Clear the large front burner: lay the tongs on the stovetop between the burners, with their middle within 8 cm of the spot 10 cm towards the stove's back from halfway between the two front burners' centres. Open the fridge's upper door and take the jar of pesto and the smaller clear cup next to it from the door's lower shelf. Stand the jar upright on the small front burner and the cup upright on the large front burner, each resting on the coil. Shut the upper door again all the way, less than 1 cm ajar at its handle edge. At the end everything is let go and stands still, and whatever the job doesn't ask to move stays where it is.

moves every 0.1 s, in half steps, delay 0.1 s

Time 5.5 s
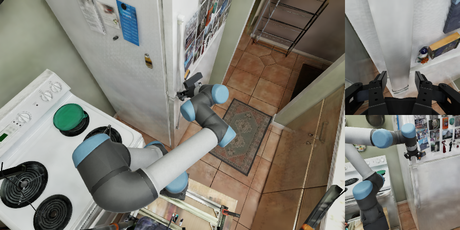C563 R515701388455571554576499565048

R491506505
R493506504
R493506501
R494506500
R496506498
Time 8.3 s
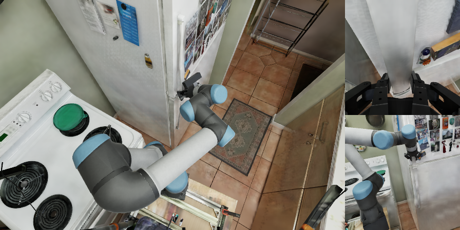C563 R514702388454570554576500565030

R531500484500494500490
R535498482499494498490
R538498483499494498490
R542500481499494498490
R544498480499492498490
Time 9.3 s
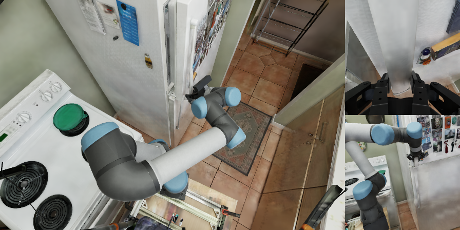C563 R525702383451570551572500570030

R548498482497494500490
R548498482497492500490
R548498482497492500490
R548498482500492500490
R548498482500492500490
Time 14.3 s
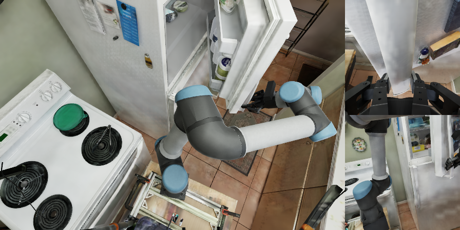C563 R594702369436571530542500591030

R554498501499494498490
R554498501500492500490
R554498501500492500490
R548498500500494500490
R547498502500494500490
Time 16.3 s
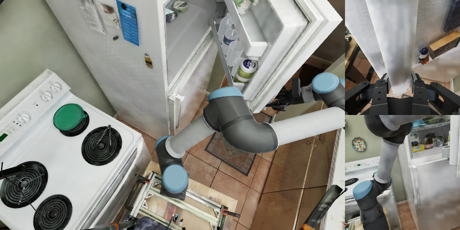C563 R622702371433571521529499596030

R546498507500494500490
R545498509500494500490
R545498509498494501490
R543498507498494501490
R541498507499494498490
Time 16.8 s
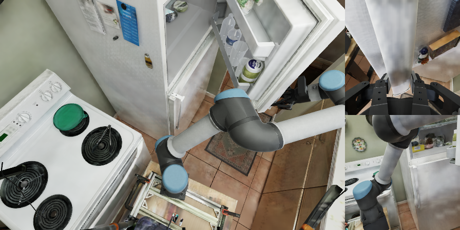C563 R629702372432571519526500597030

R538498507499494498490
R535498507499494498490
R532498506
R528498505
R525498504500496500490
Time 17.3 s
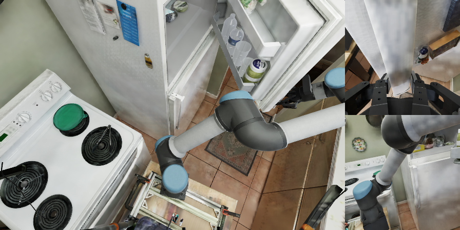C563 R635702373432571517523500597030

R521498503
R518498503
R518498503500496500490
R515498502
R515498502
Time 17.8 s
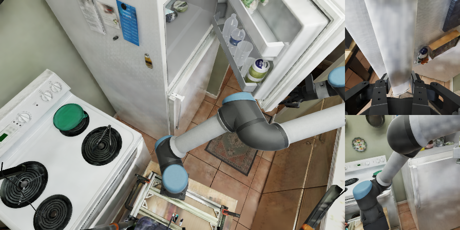C563 R638702374431571516522500598030

R515498502
R513498502
R513498502499496498490
R511498501
R510498502
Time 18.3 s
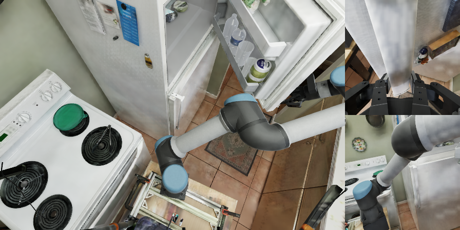C563 R640702375431571515521500598030

R508498501
R508498501
R508498501
R508498501
R508498501
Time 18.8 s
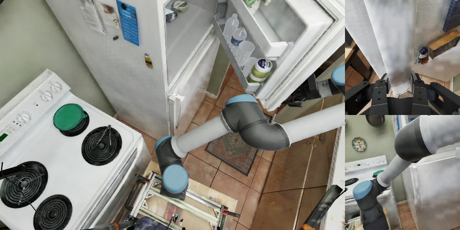C563 R641702375431571514520500598030

R508498501
R508498501
R508498501500498500490
R508498501
R506498500
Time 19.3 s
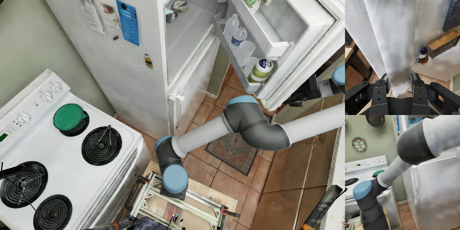C563 R643702375431571514520500598030

R504498499
hold
hold
hold
hold
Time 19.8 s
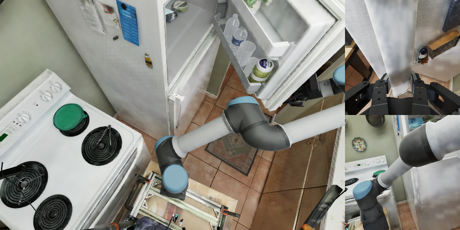C563 R643702376431571514519500598030

R500498497499498498516
R500498497499498498516
R500498497499498498516
R502498499500500500516
R513498497500510500510
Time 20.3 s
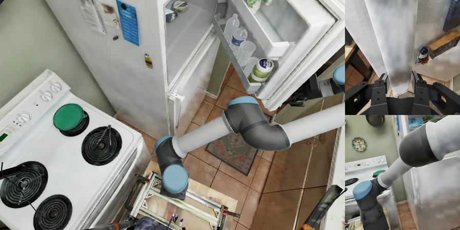C563 R643702375431571513519500598041

R524498495500520500500
R524500495498520501500
R532500491500526503500
R535498488500530503500
R538498485501536502500
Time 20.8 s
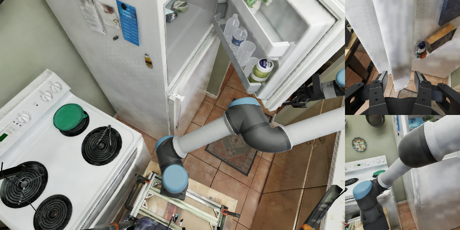C563 R646701374432571519527500596046

R533498487501532502500
R528492481501534502500
R523488475501534502500
R520484469501536502500
R516484470501532502500
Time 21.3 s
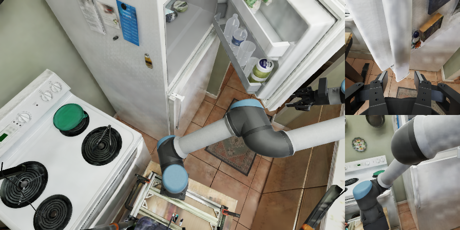C563 R651701372436570530543500590046

R512482468501536502500
R508480466501538502500
R504480465501540502500
R494478466503542503500
R487478467503544503500
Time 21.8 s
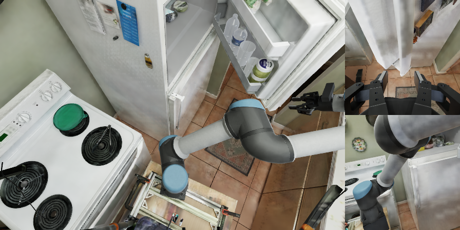C563 R653699367442570542559500581046

R479478467505544503500
R472478471505544503500
R468478472505544503500
R465480475505544503500
R469482480504536502500
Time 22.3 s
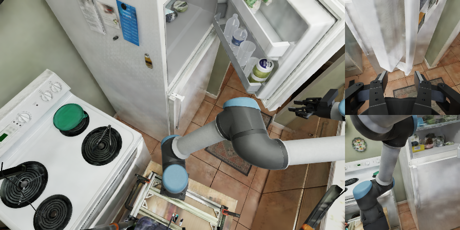C563 R650695362452568556575499566046

R467484481504534502500
R467484481504534502500
R466482479505536503500
R469484482505532503500
R467484481505534503500
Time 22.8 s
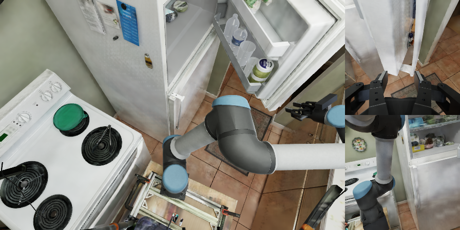C563 R646693359463566565586499551046

R467484481505536503500
R466482479505538503500
R470484481503532503500
R469484482504532502500
R466484482504534502500
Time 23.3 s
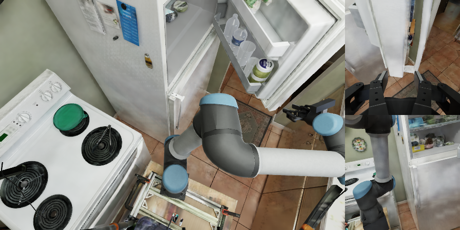C563 R642691356473564572593499536046

R463482482505536503500
R466484485504532502500
R464484489505532503500
R462482490504530502500
R459482493506530500500
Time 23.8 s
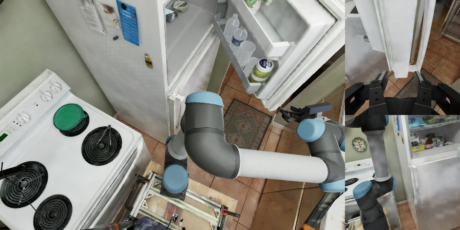C563 R637688353486563577598499518046

R458480494506532500500
R465484496506526500500
R462484499506524500500
R462484502506524500500
R459482504506524500500
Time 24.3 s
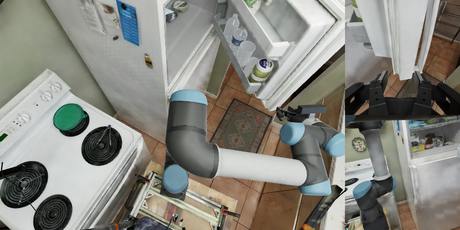C563 R632685352497561579600499505046

R456482504506524500500
R456480504506526500500
R463484503506520500500
R461484505506520500500
R461484505506520500500
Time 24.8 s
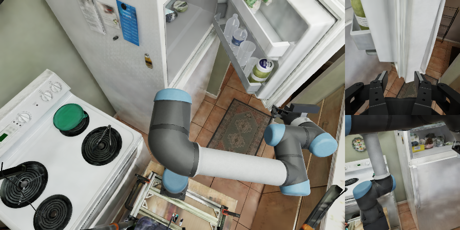C563 R625682352508559581600499492046

R458482507507522499500
R456482507507524499500
R456482507507524499500
R460484506506522500500
R460484506506522500500
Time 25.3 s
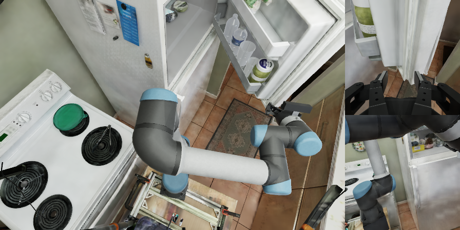C563 R620680353517556581598498480046

R458482507506522500500
R457482509506522500500
R454482508507522499500
R454482508507522499500
R458484507504520499500
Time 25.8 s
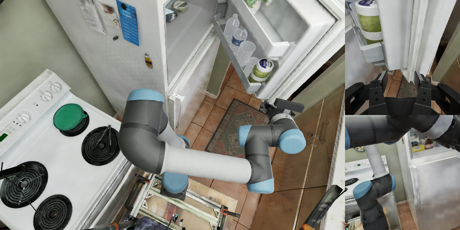C563 R614677354527554580595499469046

R458484510504522499500
R460484512504522499500
R459484514507524499500
R458482516507524499500
R458482519507524499500
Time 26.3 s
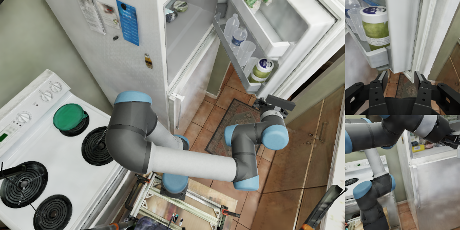C563 R608674355536552577591499458046

R465486515506520498500
R466486519506520498500
R467484521506520498500
R466484525506522498500
R466482528506524498500
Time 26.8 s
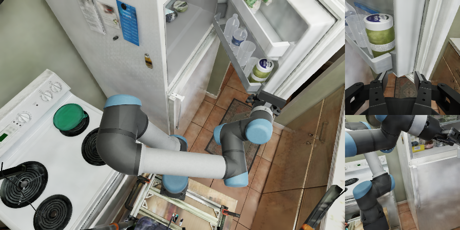C563 R603671358546549574586499448046

R464482529506524498500
R470486524506520498500
R471486525506520498500
R473484527506520498500
R474484531506520498500
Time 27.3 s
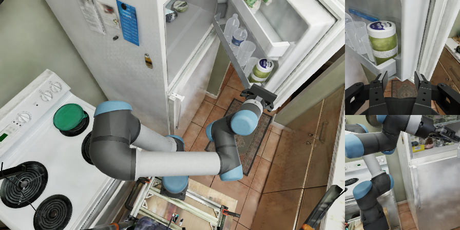C563 R599668361555546569579499439046

R472482532506522498500
R472482535506522498500
R475486530506520498500
R477486531505520496500
R478484533505520496500
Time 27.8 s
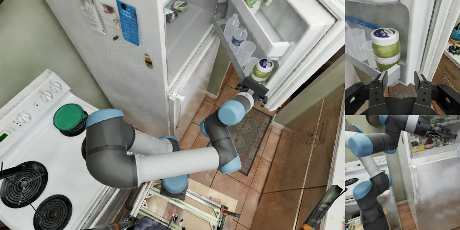C563 R595665366563544564572499430046

R478482535505520496500
R478480535506522495500
R478478538506522495500
R479480534506520495500
R482480534506520495500
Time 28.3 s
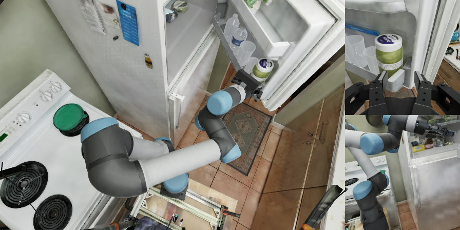C563 R592662371571541557563499423046

R484482533505518496500
R487482533505516496500
R487484533505516496500
R488484532505514496500
R488486529505512496500
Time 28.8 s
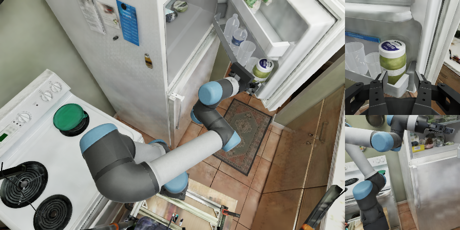C563 R590659375577538551556499417046

R491486526503512497500
R491488524503510497500
R492490521503510497500
R493492519503508497500
R493492517503508497500
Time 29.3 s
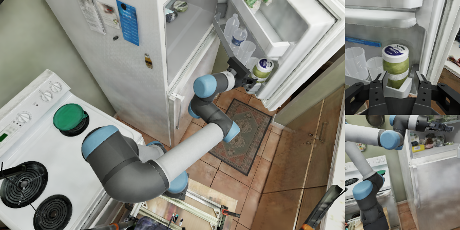C563 R589657379581536547550499414046

R495494515503506497500
R495494515502506499500
R496494514
R496494514502504499500
R498496513
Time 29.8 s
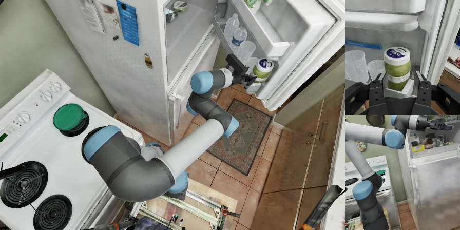C563 R588656381583534544547499412046

R496496511503504500500
R496498511
R496498511
R496498511502504499500
R498498510
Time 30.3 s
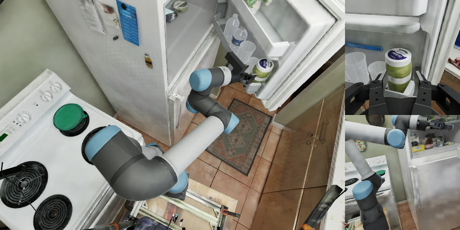C563 R588655382584534543546500411046

R498498510
R498496510
R498496510502502499500
R497496508
R497498508502504499500
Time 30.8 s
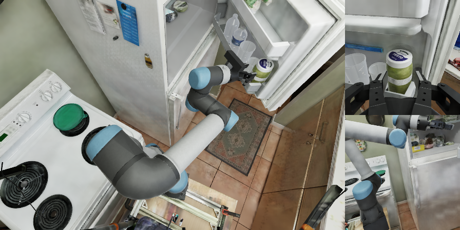C563 R588655383585533542544499410046

R497498508
R498500507
R498500504
R498500504
hold
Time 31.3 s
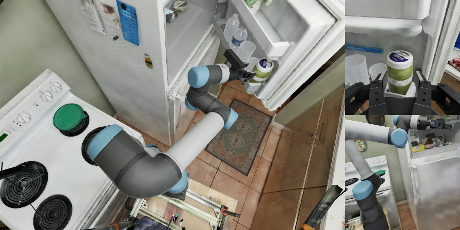C563 R587654384586532540543499410046

hold
hold
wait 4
R511504506502504496539
R519506513503508495539
R528508520505512490539
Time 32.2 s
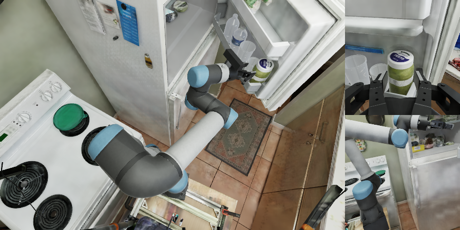C563 R587654384586532540543500410046

R526506517503512492539
R530508519504512489527
R531508520504514489513
R535508522505514488500
R537510524505516488500
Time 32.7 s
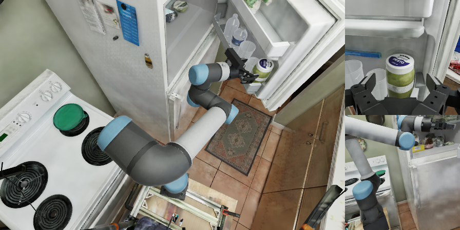C563 R592655387590527535537500407085

R538510525505516488500
R531508520504514489500
R533508519503510492500
R534508518502508493500
R537508515500506494500
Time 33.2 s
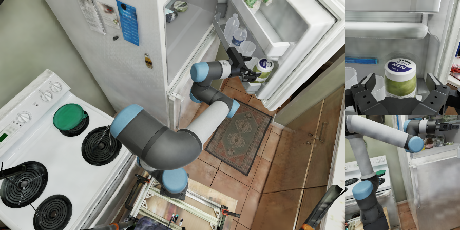C563 R597657391593520529530500405085

R537508515500506494500
R535508512500506494500
R533508511
R531506508
R529506506
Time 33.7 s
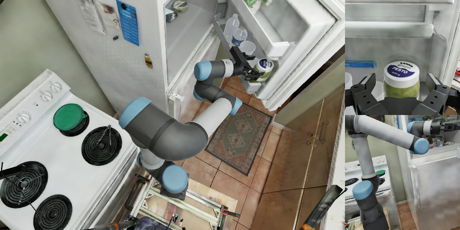C563 R602658393595518527527500404085

R528506505
R522504504
R521504503
R520504504
R518504503
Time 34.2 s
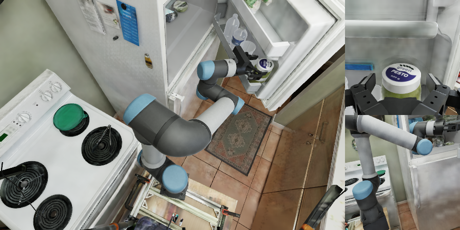C563 R605658394595517526526500404085

R518504503
R517504501
R515504502
R515502502
R513502502
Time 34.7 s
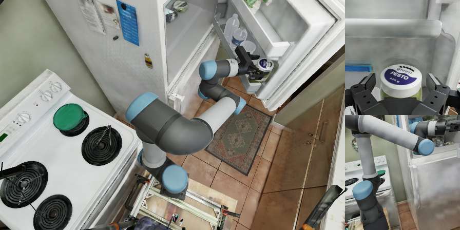C563 R608659395595517526526500404085

R513502502
R511502501
R511502501
R511502501
R511502501
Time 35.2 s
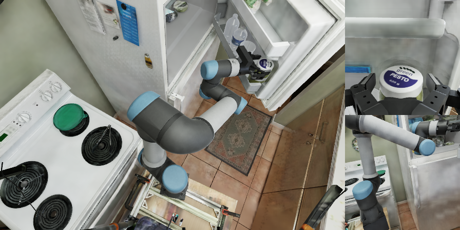C563 R609659395595517526526500404085

R511502501
R511502501
R510502502
R510502502
R508502501
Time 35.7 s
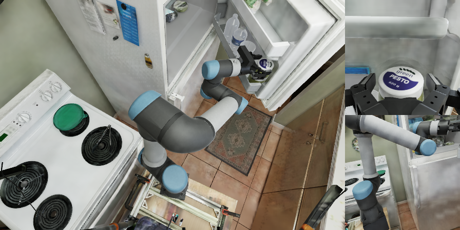C563 R610659396595517526526500404085

R508502501
R507502499
R504502499
R504502499
R504502499
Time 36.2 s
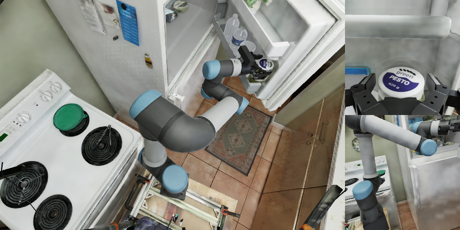C563 R611659396595517526526500404085

hold
hold
hold
hold
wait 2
R497500500500500500460
